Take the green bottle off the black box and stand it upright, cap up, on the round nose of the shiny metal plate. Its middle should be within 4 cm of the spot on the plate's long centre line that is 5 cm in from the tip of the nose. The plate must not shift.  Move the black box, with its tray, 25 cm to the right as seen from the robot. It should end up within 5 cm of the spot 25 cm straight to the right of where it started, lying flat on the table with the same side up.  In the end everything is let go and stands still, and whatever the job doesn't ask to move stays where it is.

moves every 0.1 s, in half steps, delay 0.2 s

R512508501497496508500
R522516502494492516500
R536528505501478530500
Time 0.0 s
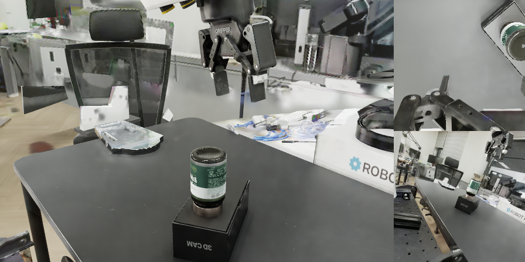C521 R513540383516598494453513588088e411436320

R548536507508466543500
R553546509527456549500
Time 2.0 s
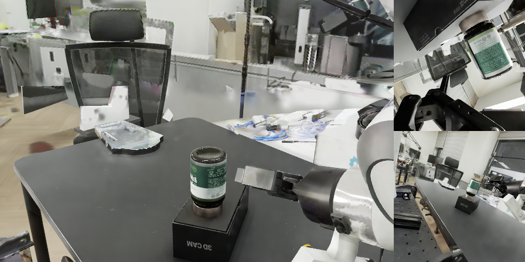C521 R519572385444521580420461454088e483466333

R492530501575458475500
R484530500556468481500
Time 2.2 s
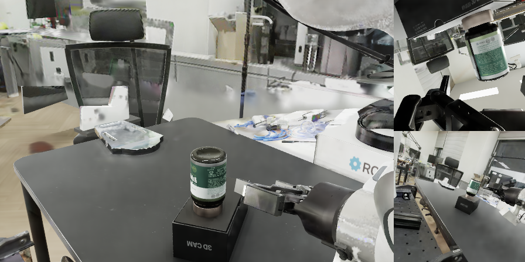C521 R518575386438508578423476441088e489475331

R480528500540476486500
R486516497523486492500e520544476
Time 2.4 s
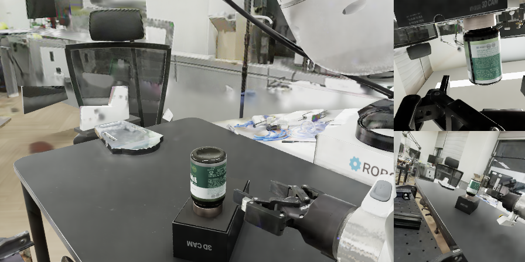C521 R516577387432500573427490432088e494483331

R495502493515490495500e510522475
R503492490510494497500
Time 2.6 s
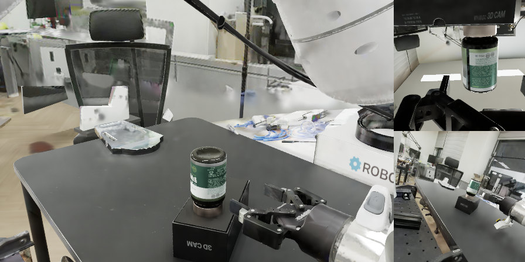C521 R514580388429497570430496429088e496487330

R509492489507498495500
R507494489504498496500
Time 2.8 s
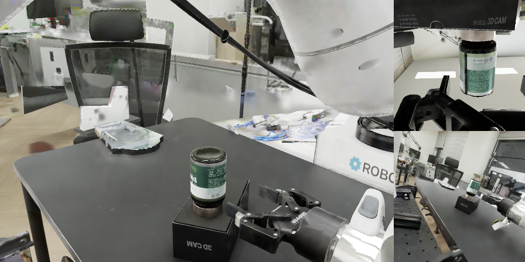C521 R514580388428495569431497428088e496488329

R503496492
R501496494
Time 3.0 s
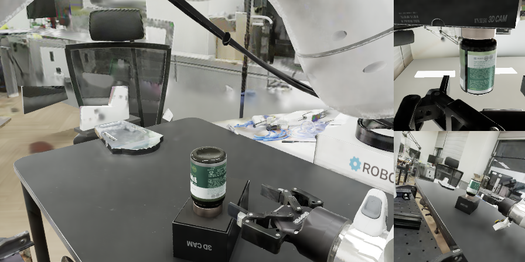C521 R515580388428496569431498428088e496489328

R500496496
R498498498
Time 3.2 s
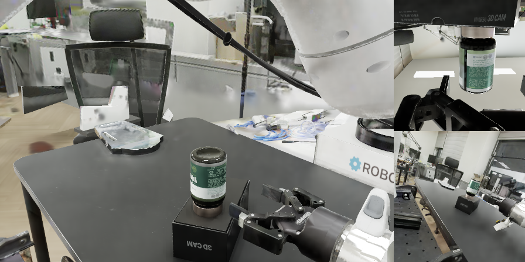C521 R515580387427496569431499427088e497489328

hold
hold
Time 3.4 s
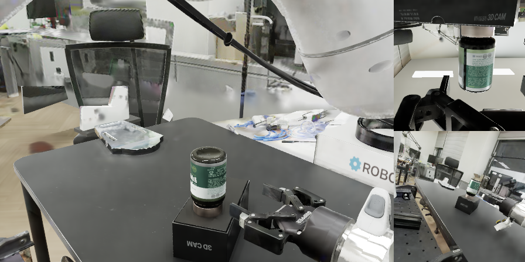C521 R515579387427496568432500427088e497489328

hold
hold
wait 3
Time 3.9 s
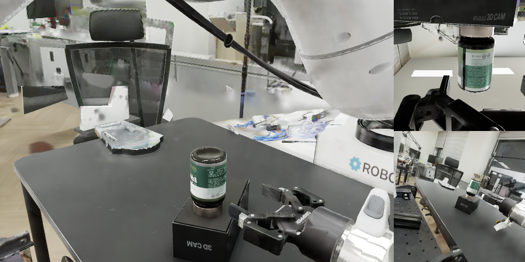C521 R515579387427495568432500427088e497489328

R485504515
R469510531
R445514553
R425518571e487470511
R416516582e483462508
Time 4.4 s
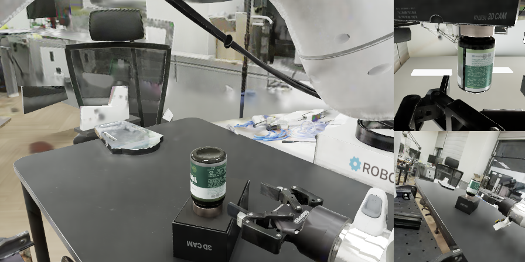C521 R512579389426494567432500426088e497489328

R414508582
R430498560496504496500
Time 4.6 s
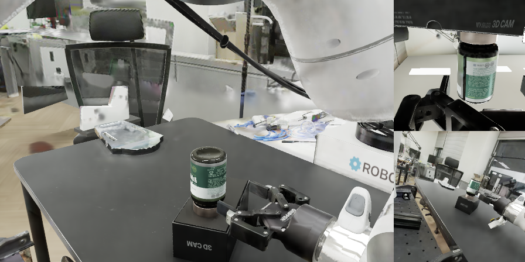C521 R507582395426493567433500426088e496489329

R448494539494506495500
R470492521492508495500e483458488
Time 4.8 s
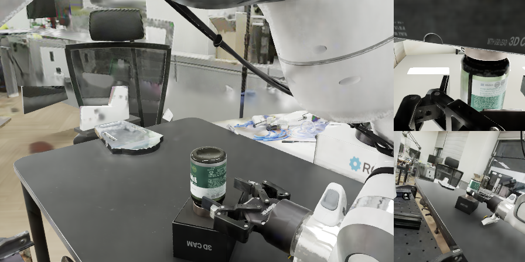C521 R501583400425492566434501425088e496488330

R483492512492508495500e485462487
R491492507492508495460
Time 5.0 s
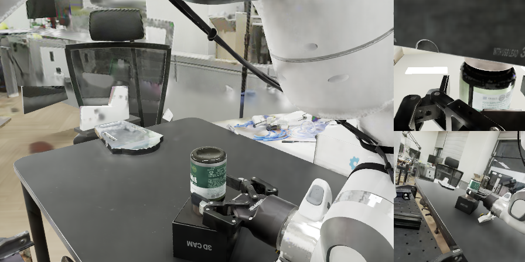C521 R499583402425492565434501425088e496487330

R492494501492506497460
R492496501492506497460
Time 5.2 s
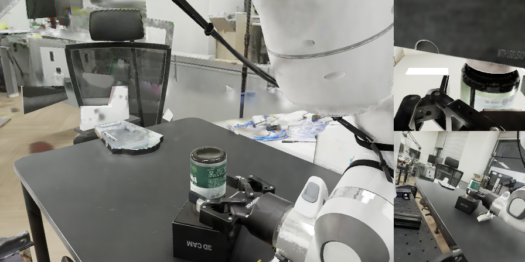C521 R498582403426492566433502425084e495486329

R490498503492504497460
R490498503492504499460
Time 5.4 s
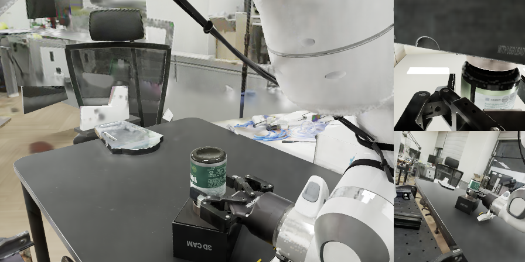C521 R499582403426493567433502426064e495485329

R490496503494502499460
R494496503496502502460
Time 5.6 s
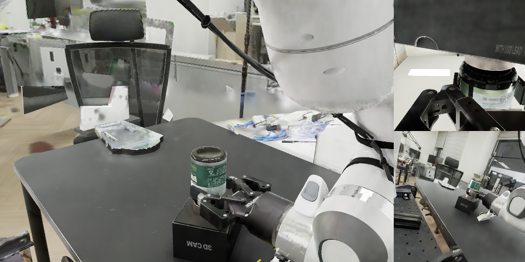C521 R498582403426495567432501426063e495484329

R498498504498502502460
R504498504
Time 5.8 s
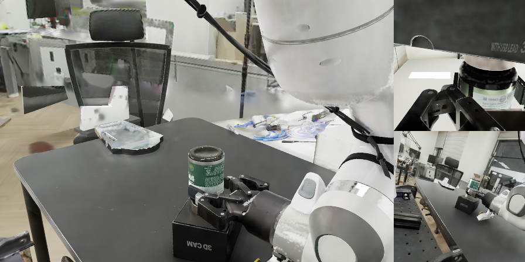C521 R497582403426496568432501426063e494483329

R506498505
R508498505
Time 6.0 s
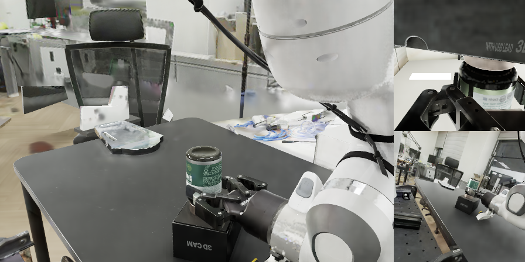C521 R497582403427496568432500427063e494482329

R506498503
R504500502
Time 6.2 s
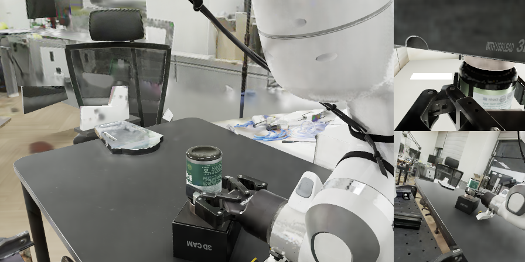C521 R497582403427496568432500427063e494482329

hold
hold
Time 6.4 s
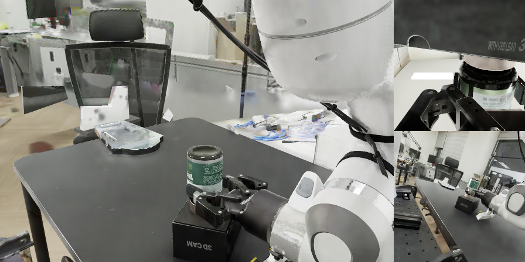C521 R497582403427496569431500427063e494482329

hold
R502490500
R502480500
R502452502
R500424502e476452476
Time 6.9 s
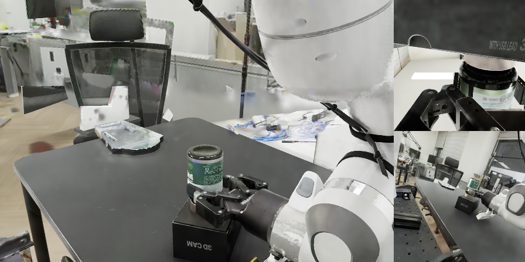C521 R497581403428496569431500427063e494482329

R494382516498498502490e454420475
R488348523494498503490
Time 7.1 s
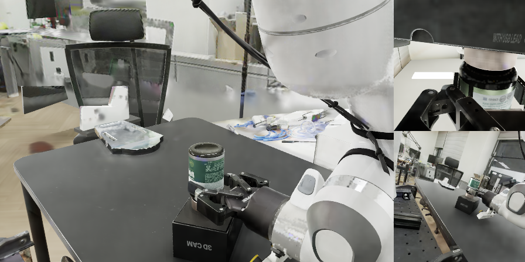C521 R498578404427496569431500427063e493480328

R480346538476496516490
R473354550459496528490
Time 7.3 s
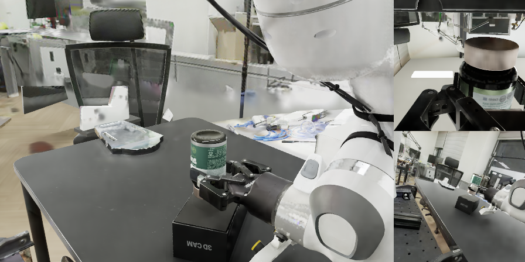C521 R499570407427495568432499427063e490475327

R468386565446494541490
R463414575437494548490
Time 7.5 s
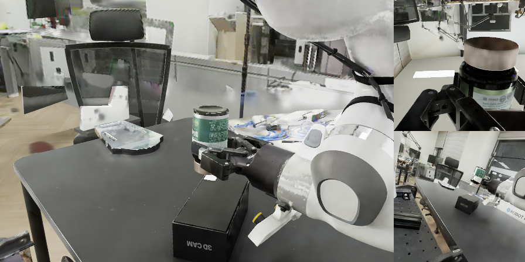C521 R499558410427496568433489427063e485468328

R461446587435494552490
R464470597432496554490
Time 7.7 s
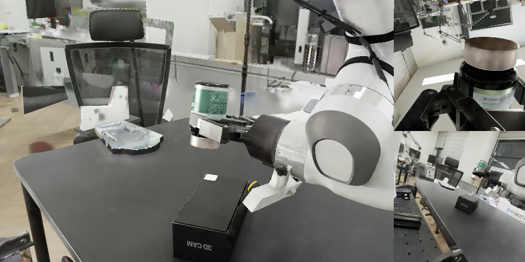C521 R497550416426498567436471429063e481463330

R469492610432496554490
R473506616432496554490
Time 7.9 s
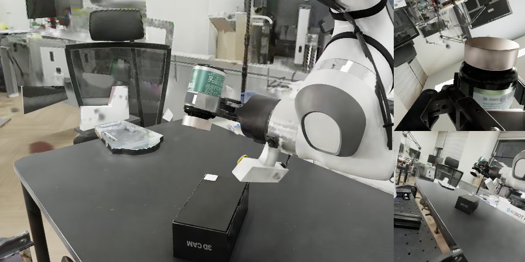C521 R494546423425498566443451434063e478461334

R478518626434496554490
R483526635434496554490
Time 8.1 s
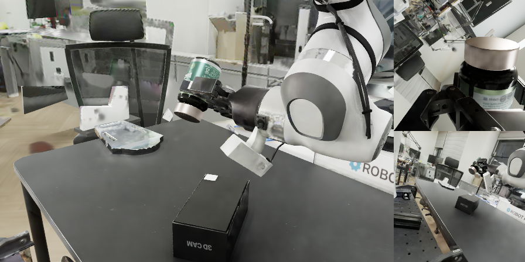C521 R491546432424499565452433443063e477461337

R486538645434496556490
R487550653434496556490
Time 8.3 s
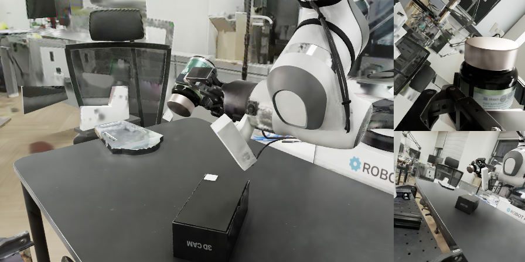C521 R488546441423501564462419456063e477462342

R488558662434496556490
R490566666436498556490
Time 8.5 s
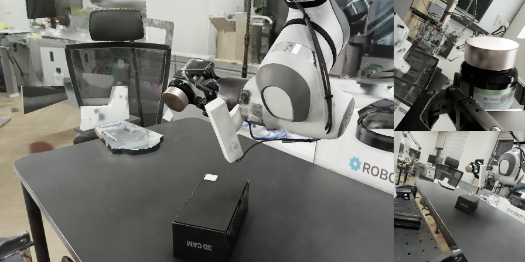C521 R486548452423501563475408471063e478465347

R492566662441498553490
R495568658447498547490
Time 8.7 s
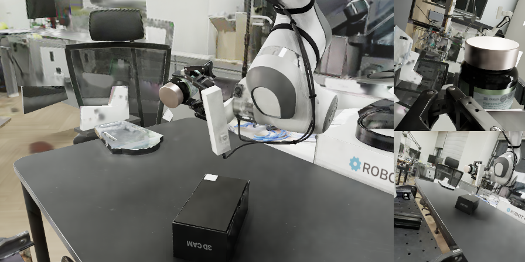C521 R483552463422502562488402487063e479470353

R498562641462500537490
R504556625473500526490
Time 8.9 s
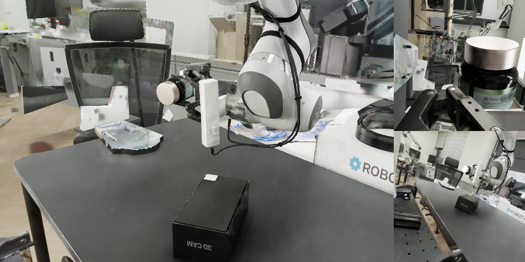C521 R481555474421502561500400502063e480476359

R511546594486502517490
R516536568493502509490
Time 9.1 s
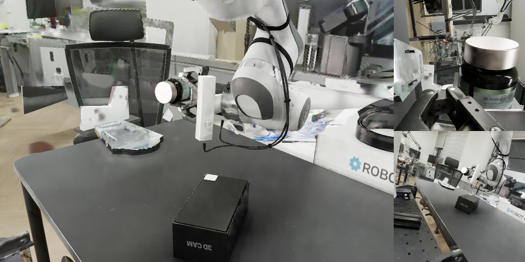C521 R479559484421501561507401510063e481482365

R520526542497504506490
R520520524
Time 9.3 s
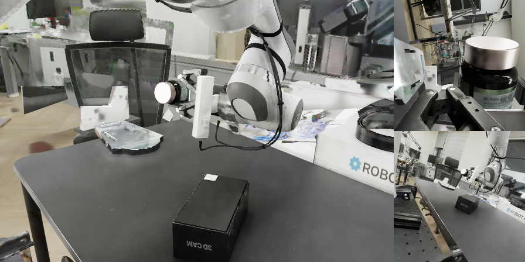C521 R478561489420501561509401513063e481487368

R519516514
R515514510
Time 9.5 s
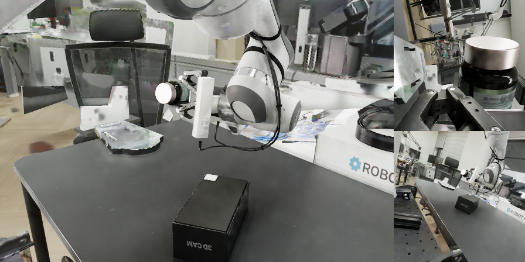C521 R479562491421500561510401513063e481489369

R511514507
R509514507
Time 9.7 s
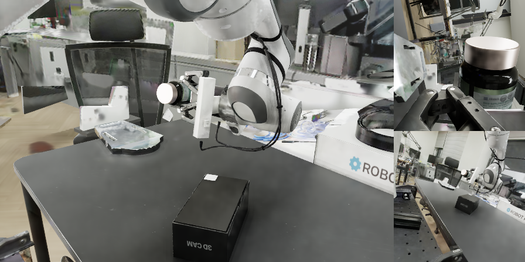C521 R480562492421500561510401513063e482489369

R507514507
R506510505
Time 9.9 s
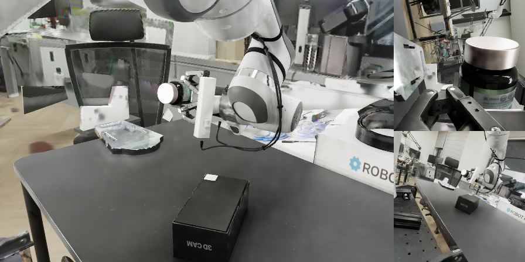C521 R480562492421500561510401513063e482490369

R504504502
hold
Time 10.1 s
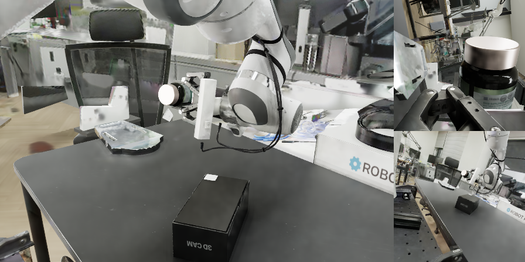C521 R481563492421500562511401513063e482491370

hold
R500496498
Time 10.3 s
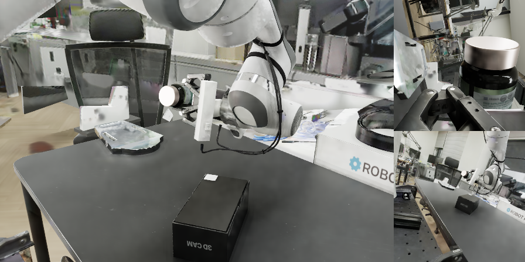C521 R481564493422500562511402513063e482492370

R500496496
R498498496
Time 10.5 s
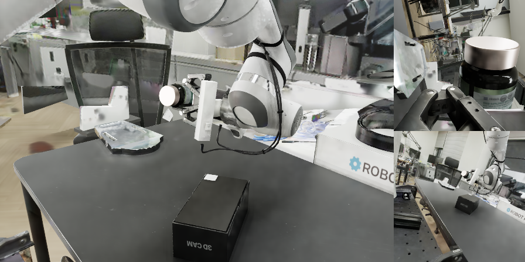C521 R481563493422499562511401513063e482492370

R498500496
R496500496
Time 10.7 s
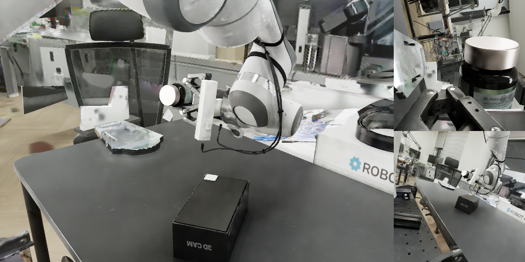C521 R481563493422499562511401513063e482492370

R496500496
R496500496
R481502510494498503490
R464502523487498507490
R446506539470498519490
R433510550455498528490
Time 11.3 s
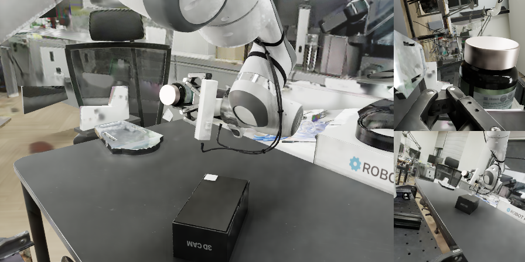C521 R480563494422499562513402515063e482492370

R426516557440500538490
R428518559433502544490
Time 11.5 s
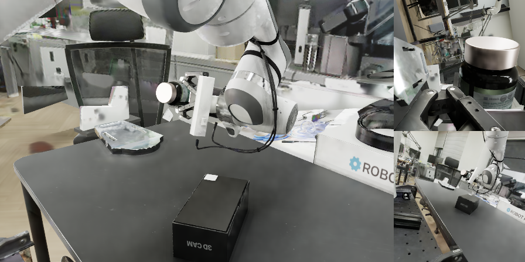C521 R476563497421500561519405524063e481492372

R434520558429504547490
R440522555427504549490
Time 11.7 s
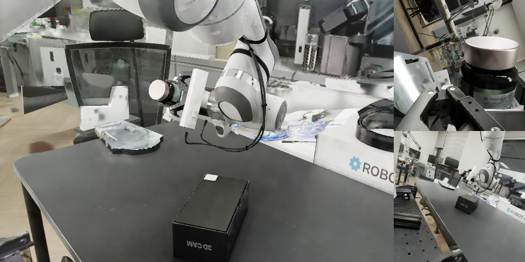C521 R470564501421502561528413539063e478492374

R447528551427506551490
R451532549427506551490
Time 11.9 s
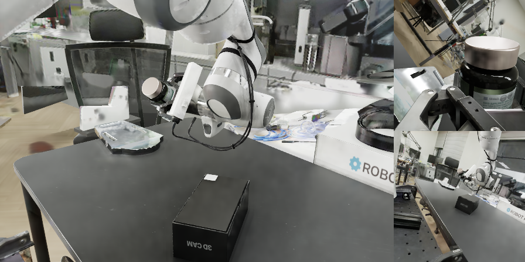C521 R465566505421503561539425554063e476492377

R457538548427506551490
R461544548427506551490
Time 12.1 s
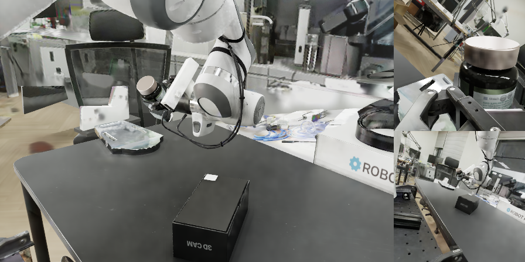C521 R460567508421504561548442566063e474492379

R463554549427508551490
R465562549427508549490
